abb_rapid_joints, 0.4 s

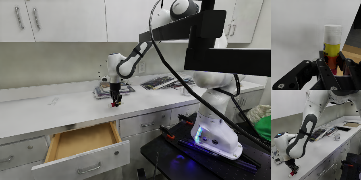R joints -18 28 39 -123 -30 143 -44, 527 217 64, 3 1 -100, -100 8 -2, 29. Camera -173 636 466, 71 -61 -34, -65 -76 0
MoveAbsJ [-17.5,28.2,39.5,-122.9,-30.1,142.9,-43.8], vmax, fine, tool0;
g_MoveTo 29.4;

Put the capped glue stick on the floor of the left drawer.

MoveAbsJ [-0.1,33.3,36.5,-115.4,-29.9,139.2,-21.9], vmax, fine, tool0;
g_MoveTo 0.0;
